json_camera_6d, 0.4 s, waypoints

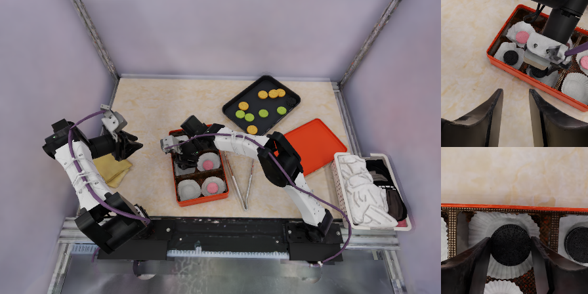R -156 62 971, -71 48 52, -24 -86 46, 45. L -274 -19 780, 69 -34 64, 65 67 -35, 29. Camera 932, 1 -48 -88
{"right": {"position": [-0.156, 0.062, 0.971], "rotation": [-0.667, -0.201, -0.718, -0.238, -0.856, 0.460], "gripper": 0.045}, "left": {"position": [-0.274, -0.019, 0.780], "rotation": [0.311, -0.654, -0.689, 0.652, 0.675, -0.346], "gripper": 0.029}}

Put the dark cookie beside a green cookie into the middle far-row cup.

{"right": {"position": [-0.152, 0.074, 0.979], "rotation": [-0.686, -0.199, -0.700, -0.237, -0.849, 0.473], "gripper": 0.035}, "left": {"position": [-0.274, -0.019, 0.780], "rotation": [0.309, -0.653, -0.691, 0.652, 0.675, -0.347], "gripper": 0.030}}
